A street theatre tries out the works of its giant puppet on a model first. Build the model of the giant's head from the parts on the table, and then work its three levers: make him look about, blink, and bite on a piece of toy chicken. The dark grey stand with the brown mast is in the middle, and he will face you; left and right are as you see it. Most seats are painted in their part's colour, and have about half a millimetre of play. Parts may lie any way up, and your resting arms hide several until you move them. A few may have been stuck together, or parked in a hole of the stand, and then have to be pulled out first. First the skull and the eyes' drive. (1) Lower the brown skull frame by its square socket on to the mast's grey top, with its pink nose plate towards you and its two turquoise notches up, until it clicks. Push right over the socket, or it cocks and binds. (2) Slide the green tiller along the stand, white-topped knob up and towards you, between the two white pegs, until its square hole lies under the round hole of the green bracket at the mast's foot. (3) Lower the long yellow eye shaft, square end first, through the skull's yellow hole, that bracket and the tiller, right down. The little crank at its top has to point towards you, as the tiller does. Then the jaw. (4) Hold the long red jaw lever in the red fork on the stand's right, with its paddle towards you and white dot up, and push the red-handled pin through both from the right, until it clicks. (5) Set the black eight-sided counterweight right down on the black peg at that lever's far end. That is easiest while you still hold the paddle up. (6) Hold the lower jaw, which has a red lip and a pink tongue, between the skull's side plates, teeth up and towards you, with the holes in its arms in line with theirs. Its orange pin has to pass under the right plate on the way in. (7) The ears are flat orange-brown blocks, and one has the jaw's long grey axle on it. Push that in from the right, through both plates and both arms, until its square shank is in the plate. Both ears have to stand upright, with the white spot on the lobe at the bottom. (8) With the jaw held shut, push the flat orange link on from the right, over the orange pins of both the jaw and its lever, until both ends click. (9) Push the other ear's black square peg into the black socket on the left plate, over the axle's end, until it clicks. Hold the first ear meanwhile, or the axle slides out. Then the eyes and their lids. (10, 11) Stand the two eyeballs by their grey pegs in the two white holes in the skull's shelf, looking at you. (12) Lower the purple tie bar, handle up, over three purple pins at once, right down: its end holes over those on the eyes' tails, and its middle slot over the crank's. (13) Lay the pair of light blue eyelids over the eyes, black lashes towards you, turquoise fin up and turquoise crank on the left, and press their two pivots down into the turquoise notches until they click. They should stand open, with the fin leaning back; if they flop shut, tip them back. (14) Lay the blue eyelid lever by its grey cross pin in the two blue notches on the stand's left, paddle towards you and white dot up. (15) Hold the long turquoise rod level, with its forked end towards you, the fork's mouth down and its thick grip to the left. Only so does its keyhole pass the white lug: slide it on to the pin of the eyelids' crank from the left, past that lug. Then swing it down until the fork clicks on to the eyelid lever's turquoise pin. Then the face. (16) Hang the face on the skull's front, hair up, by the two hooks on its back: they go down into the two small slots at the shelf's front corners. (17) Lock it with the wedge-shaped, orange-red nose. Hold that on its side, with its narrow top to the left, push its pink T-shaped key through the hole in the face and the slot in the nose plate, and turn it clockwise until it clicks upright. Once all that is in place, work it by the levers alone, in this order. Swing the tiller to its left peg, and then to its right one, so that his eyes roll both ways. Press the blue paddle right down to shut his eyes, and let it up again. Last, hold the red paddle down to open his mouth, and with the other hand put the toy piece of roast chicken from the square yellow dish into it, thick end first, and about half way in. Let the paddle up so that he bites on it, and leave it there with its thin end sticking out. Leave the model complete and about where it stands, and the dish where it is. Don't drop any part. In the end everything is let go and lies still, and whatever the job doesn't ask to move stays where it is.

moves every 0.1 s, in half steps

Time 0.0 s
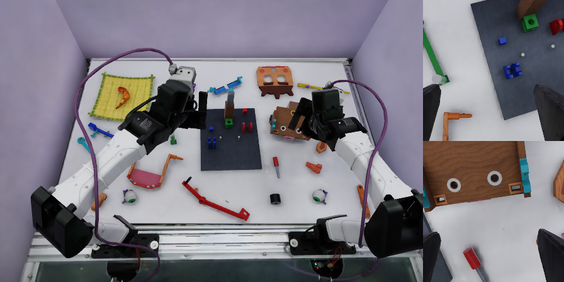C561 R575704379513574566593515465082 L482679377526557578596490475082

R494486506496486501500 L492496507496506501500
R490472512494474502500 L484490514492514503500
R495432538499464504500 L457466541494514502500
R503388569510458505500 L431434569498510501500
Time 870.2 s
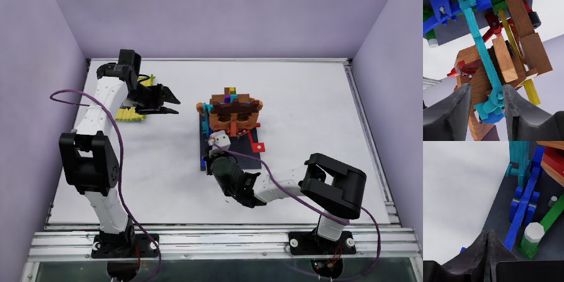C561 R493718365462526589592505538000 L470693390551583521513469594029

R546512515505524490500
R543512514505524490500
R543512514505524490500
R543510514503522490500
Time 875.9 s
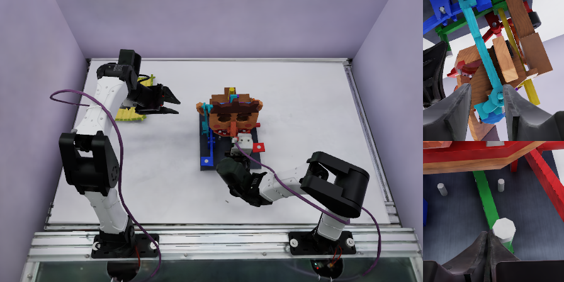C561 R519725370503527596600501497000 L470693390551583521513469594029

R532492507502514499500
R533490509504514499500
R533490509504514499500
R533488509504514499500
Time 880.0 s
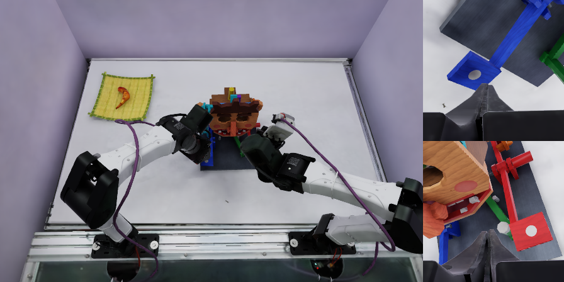C561 R531695366501543590589540480000 L493717359516593532561465571000

R540396462462490595500
R556416448466492595500
R561438438469494592500
R535472437473488573500
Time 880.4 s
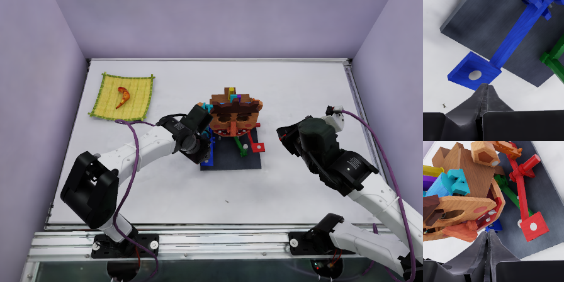C561 R549677362490545589562573470000 L493717359516593532561465571000

R509496443478484557500
R475520460479478535500
R457534475478478523500
R452532485482478515500
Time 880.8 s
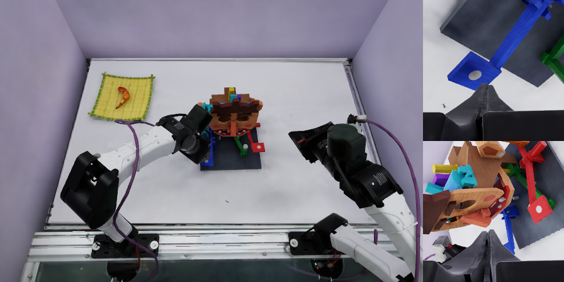C561 R554674357483545588550581469000 L493717359516593532561465571000

R456526490485482512500
R459524493487482511500
R462522495488484508500
R466518495490484508500
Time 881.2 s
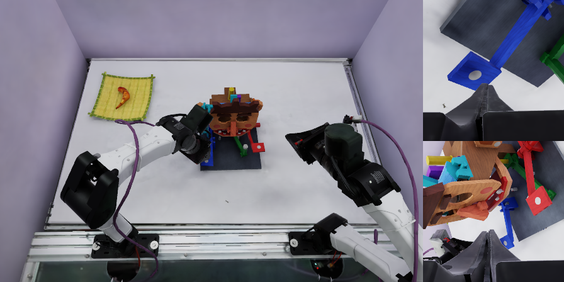C561 R551677356479549585549580466000 L493717359516593532561465571000

R473508495494488506500
R482498496500492506500
R489492498502494506500
R494492500
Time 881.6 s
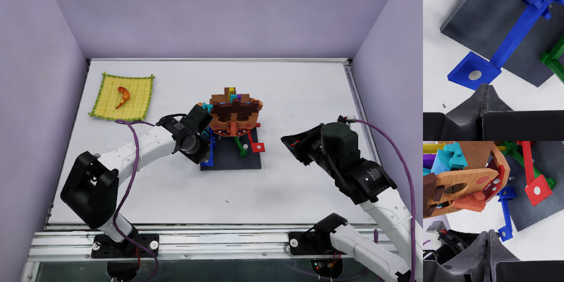C561 R549679356474551582549580465000 L493717359516593532561465571000

R498490501
R501490502
R501492504
R501496504
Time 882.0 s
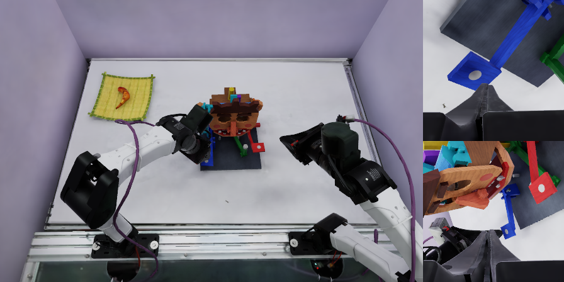C561 R548678356473550582548581466000 L493717359516593532561465571000

R503498503
R503498501
R504498501
hold
L503506497
L505512496501500497500
L505512496
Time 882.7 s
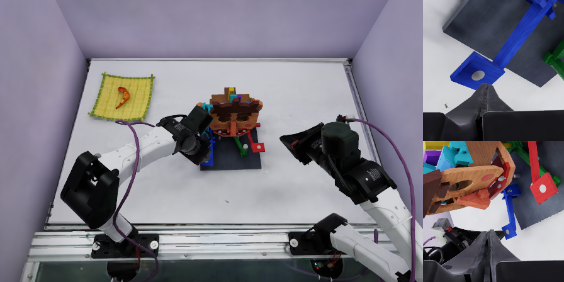C561 R548678356473550582548581467000 L493719358516594531562466571000

L506512498
L510506503505498496500
L510504505504498494500
L510508503505498496500
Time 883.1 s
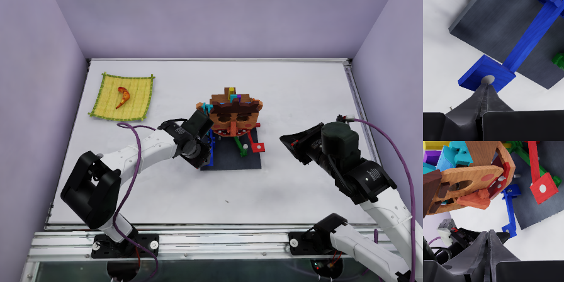C561 R548678356473550582548581467000 L493721357516594530562467571000

L508508504505498496500
L508508504505498496500
L506508504505496496500
L505510507505496496500
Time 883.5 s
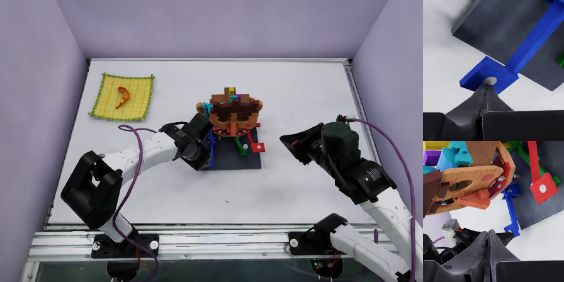C561 R548678356473550582548581467000 L494723356517594530562466571000

L505508507505496496500
L505510507
L505510507
L505510507
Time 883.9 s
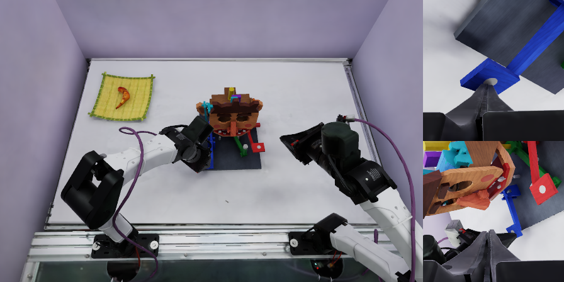C561 R548678356473550582548581467000 L494726355517594530562466571000

L505512509
L505514509
L505514509
L505518509
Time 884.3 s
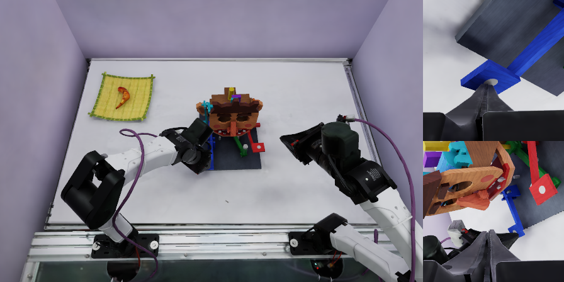C561 R548678356473550582548581467000 L494727355518593531562465570000

L503520509
L503522509
L503524509
L504524511
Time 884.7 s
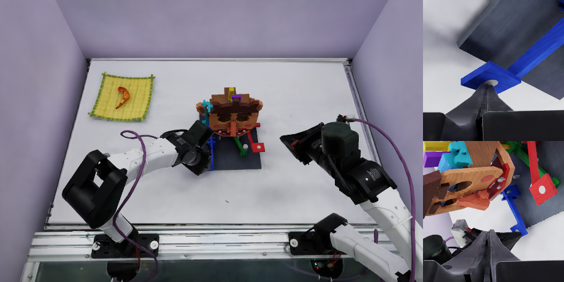C561 R548678356473550582548581467000 L494730355518593531562464570000

L502522512
L502522512
L502522512
L502522512
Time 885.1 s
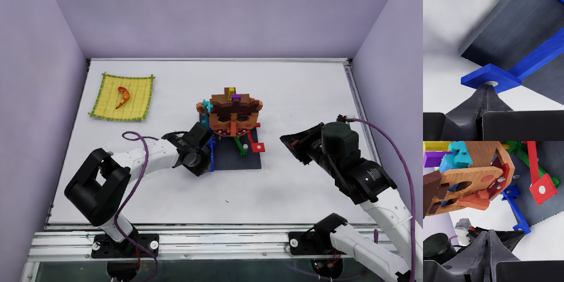C561 R548678356473550582548581467000 L494732355518593531562464570000

L500524513501498502500
L498524511
L496524512
L495518510
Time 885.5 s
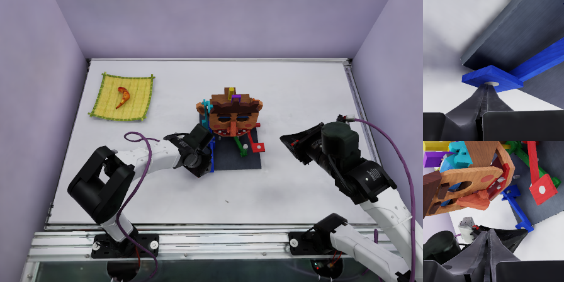C561 R548678356473550582548581467000 L494734355518593531562465570000

L497512510
L499508509
L500508511
L498508511
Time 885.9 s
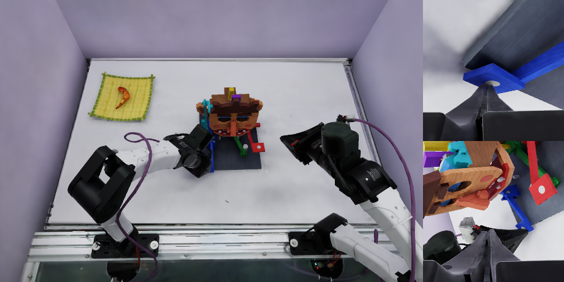C561 R548678356473550582548581467000 L494735355518593531562465570000

L498508511
L499508509
L500500500500500500500
hold
L500498500
L499496498
L497496499
L497494499
L497492497
L497490497
L497490497
L492482494499498503500
L487474492496498506500
L487462492496498506500
L488450491498498505500
L498434501
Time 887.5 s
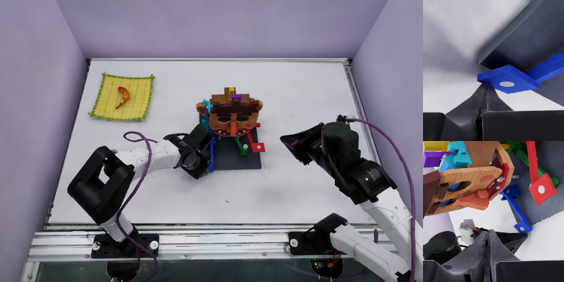C561 R548678356473550582548581466000 L492735353515595527563470572000

L503424508
L502424512
L501428515
L499430515
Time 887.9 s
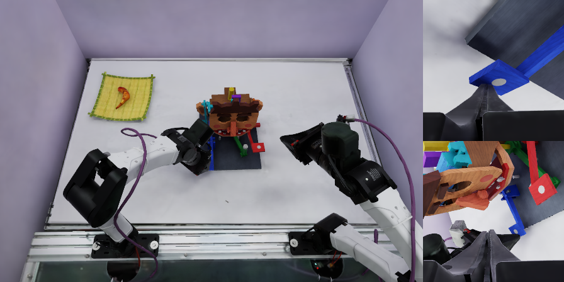C561 R548678356473550582548581466000 L493728354515595528563469571000

L498430513504500499500
L500430517506500498500
L499430520508498497500
L498440518508498497500
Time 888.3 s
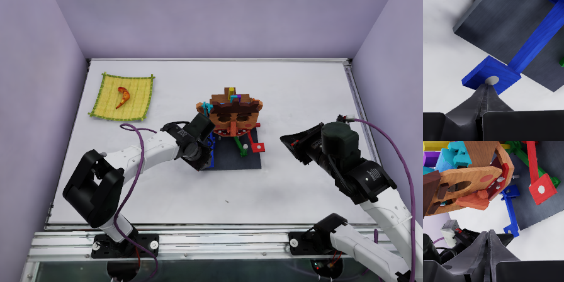C561 R548678356473550582548581466000 L494723356516595529562468571000

L496452512506498498500
L493460509
L493464509
L495464510
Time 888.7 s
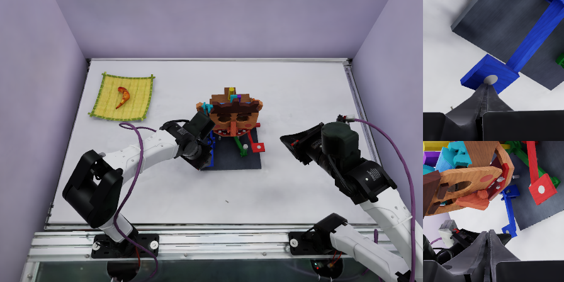C561 R548678356473550582548581466000 L494722356515595529562468572000

L495462510506500498500
L497466510506500498500
L498476505
L496492501
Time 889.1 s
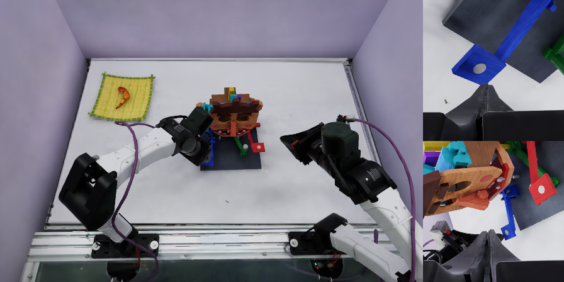C561 R548678356473550582548581466000 L494717357517594531561465571000

L497504499
L497506499
L499504503
L501504502
L501504502
L500504500
L500504500
L500504500
L500504500
L500504500
L500504500
hold
L500504500
L500504500
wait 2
L504488505504512499500
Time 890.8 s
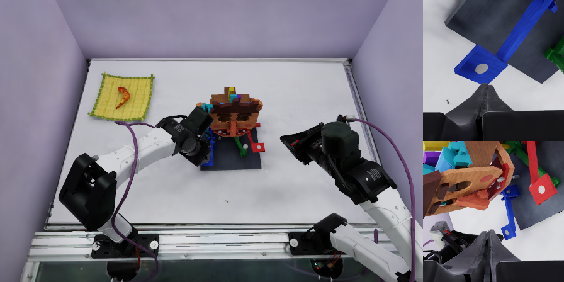C561 R548678356473550582548581467000 L493717357516594531562466571000

L505474509508524499500
L493468532518540498540
L484460555526554497540
L459454583540564498534
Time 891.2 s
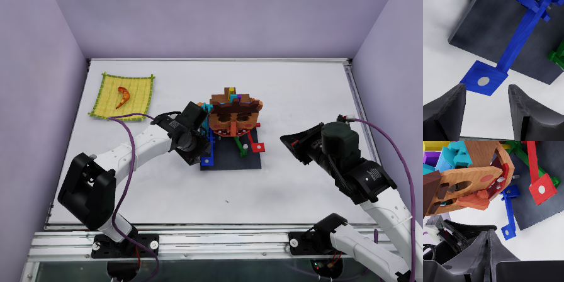C561 R548678356473550582548581467000 L489716362518593533572464560039

L447446600551574501500
L430440612561576506500
L417438619567578510500
L412444623567572516500
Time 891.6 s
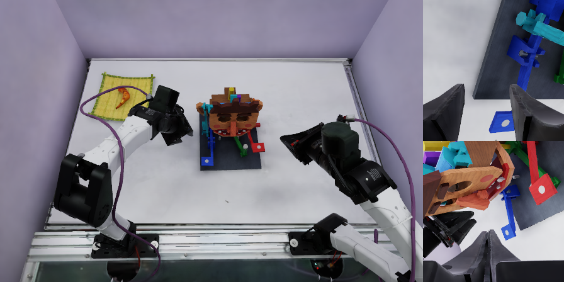C561 R548678356473550582548581467000 L474713379524585547586459530040

L411452625564566519500
L414468628559558521500
L416482634555552523500
L415490637550546522500
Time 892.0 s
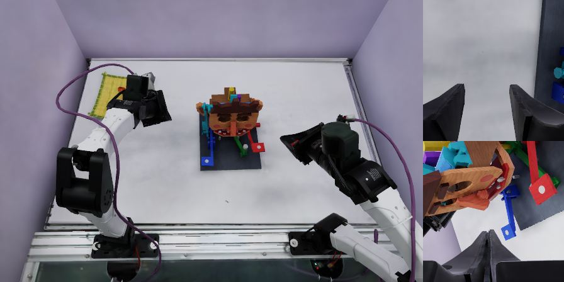C561 R548678356473550582548581467000 L455713396525577559594466504040

L413492635549542523500
L407490631549540523500
L401492627549536523500
L392498613547532524500
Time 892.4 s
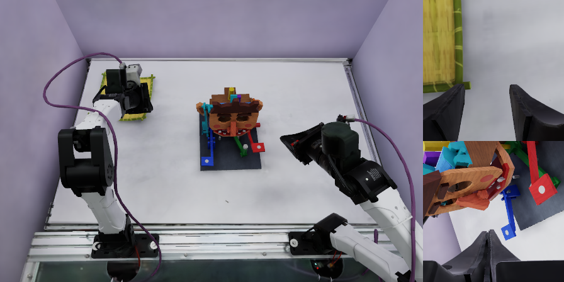C561 R548678356473550582548581467000 L437719412523571566597479489040

L387502604542528523500
L393502592540526522500
L400498583537524521500
L428488566531522516500
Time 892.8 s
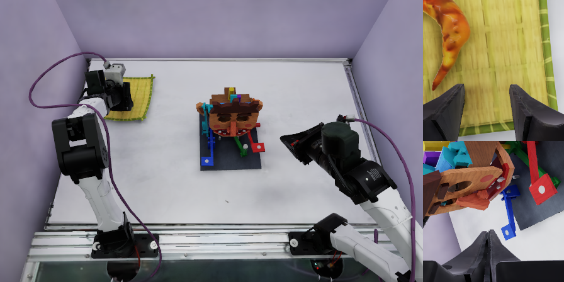C561 R548678356473550582548581467000 L416727422519567572598491483040

L453480553528520513500
L483470542524518506500
L504464535520516503500
L513462529517514500500
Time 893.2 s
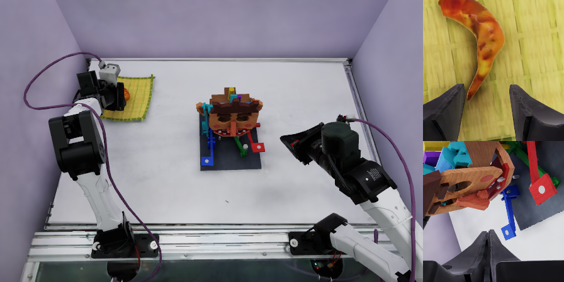C561 R548678356473550582548581467000 L411728424518565574598497479040

L514464527516512498500
L515466524514510497500
L515468524514510497500
L512470521512508498500
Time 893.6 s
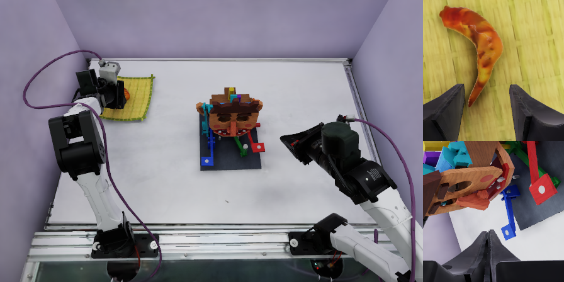C561 R548678356473550582548581467000 L411726426520562576597498476040

L510480516509506497500
L508490506
L506498500
hold
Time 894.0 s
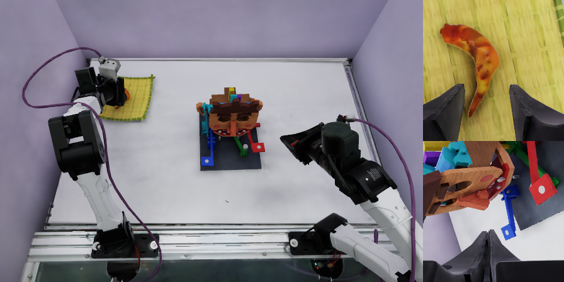C561 R548678356473550582548581467000 L412724428523559578596497473040

L501504497
L501504497
L501504497
L499504498
L499504496
L499504496
L499504498
L501504497
L499504498
L499504496
L499504496
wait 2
L499504498
L498518507498496501500
L498532518497494499500
L498532518497494499500
L499530520
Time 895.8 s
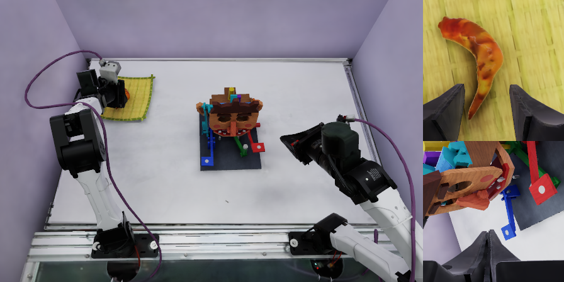C561 R548678356473550582548581467000 L411729428522561576597496476040

L502514523
L504506528507498502500
L504506530507498502500
L504506530507500502500
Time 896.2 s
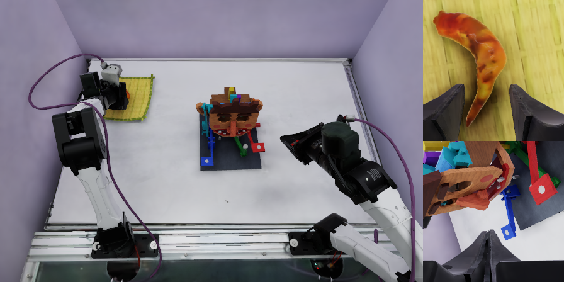C561 R548678356473550582548581467000 L412733429521562576597495477040

L503500526507500502500
L502496525507500502500
L503494526507500502500
L505498526507500502500
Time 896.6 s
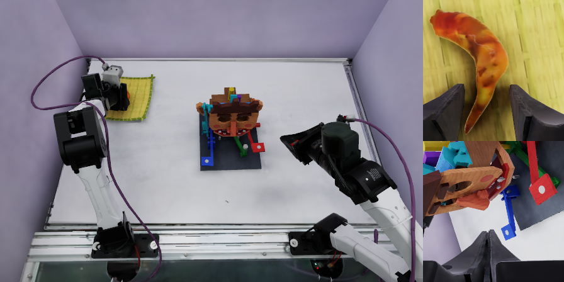C561 R548678356473550582548581467000 L412735430521562576597495477040

L507502525
L507500521
L506500517
L505500513
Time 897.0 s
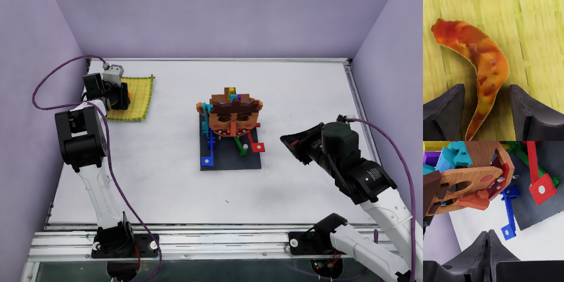C561 R548678356473550582548581467000 L412735431520560577597496477040

L505500513
L506500511
L506502511
L505500509
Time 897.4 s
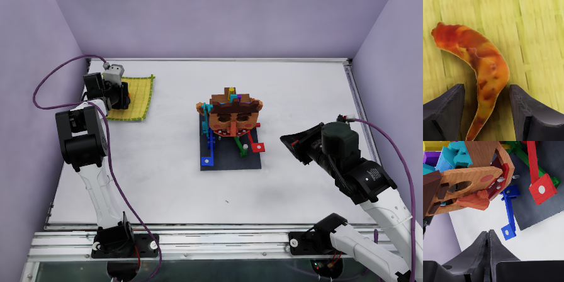C561 R548678356473550582548581467000 L412735432520560578597497477040

L504500505
hold
hold
hold
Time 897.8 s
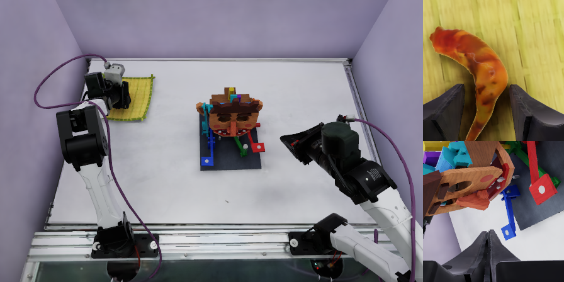C561 R548678356473550582548581467000 L413735433520559578597497477040

L500500500497500499460
L500500500497500499460
L499502498497500499472
L501504496497502499479
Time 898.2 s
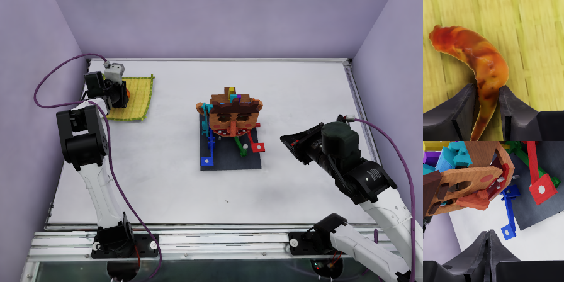C561 R548678356473550582548581467000 L412735434520559578597497477022

L501502496498502501479
L501502496498502501479
L501502496
L501502496
L501502496
L501502496
L501502496
L501502496
L501502496
L501502497
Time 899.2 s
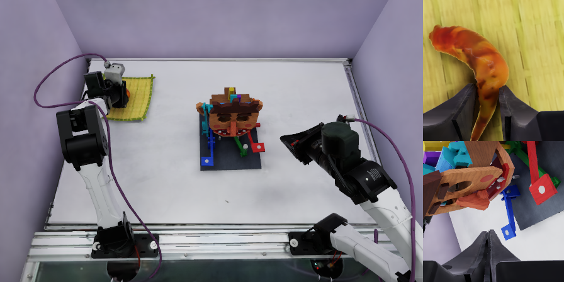C561 R548678356473550582548581467000 L412735434520560578597497477022

L501502497
L501502497
L501502497
hold
L501502497
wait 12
R486518486479496507540 L501482497
R473536473457490517540 L501464496498500501490
R466548470431492527537 L506450500500504506490
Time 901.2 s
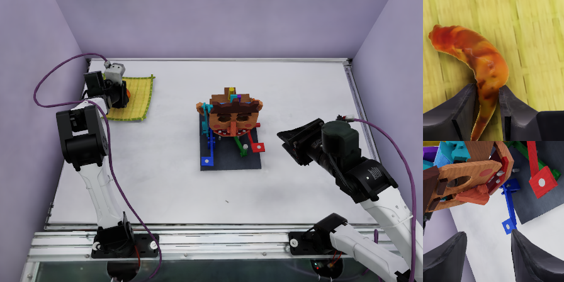C561 R547678355470554578546580462039 L413735432521561576597496476022

R462560471412496534507 L509438507507508513490
R459560470400502540500 L534424518518518526490
R462552465397506545500 L559412528528530537490
R465532462397512552500 L594378536543542548490
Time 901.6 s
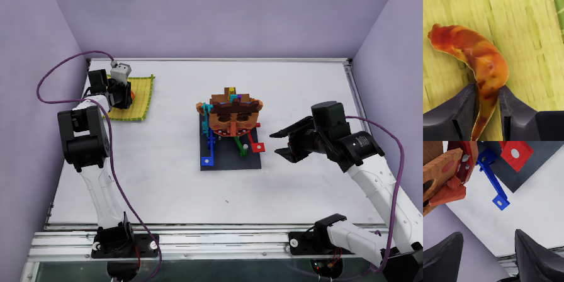C561 R544687356463578550533562428043 L419733431525565572594500467021

R467514461399518555500 L610348541555550559490
R471500472405522555500 L612330534565550562490
R475496483406526553500 L608324529570548564490
R481490490415526547500 L602328519571544562490
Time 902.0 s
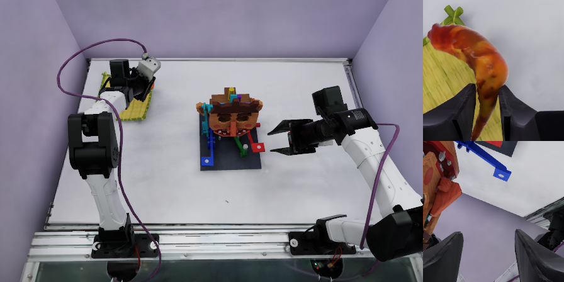C561 R542688358449583523511533406043 L440716432534557575577529443021

R485484493423526545500 L599330515573542561490
R486484490437520537500 L599328505576540558490
R487484488449516531500 L599324498577538555490
R487488481464510524500 L597320486580534552490
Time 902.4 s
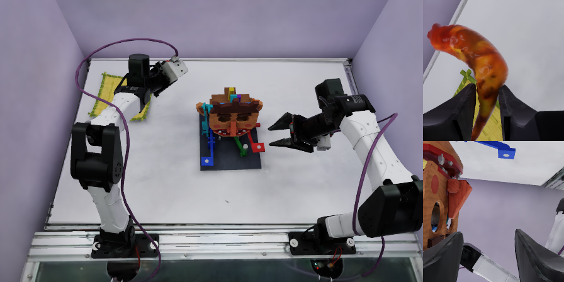C561 R541687360440579510498511401043 L459699429542548577550558436021

R488490479472506516500 L596318478581532548490
R490490478479502512500 L594320466581528541490
R491492480483502511500 L593322458579526537490
R491494482483502511500 L592326448579524531490
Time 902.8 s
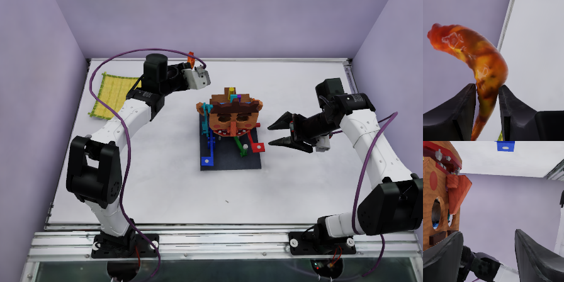C561 R541686360438578508496508400043 L477682421552536578524581447021

R493496481484502508500 L591328440577522525490
R494498483486502507500 L581334430576520522490
R495500487489500504500 L574336427574516518490
R497502492492500503500 L570342416573514514490
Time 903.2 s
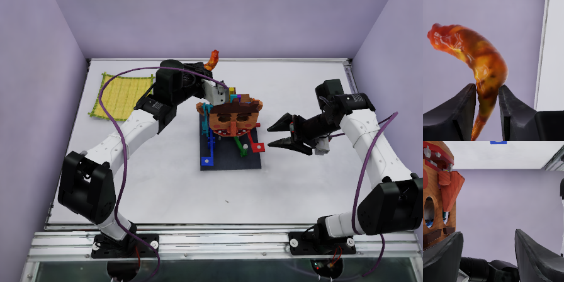C561 R540686358435576504495502400043 L493666408562524574505594466021

R499502496 L569346409574514512490
L578370398568516507490
L583390394561516506490
L581420388551516501490
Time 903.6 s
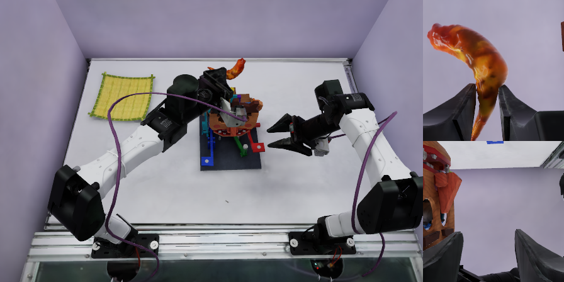C561 R540686358435576503495500400043 L510656391573515567492599487021

L575442384544514497490
L559456375528512484490
L549458370516510469490
L524474389498502458490
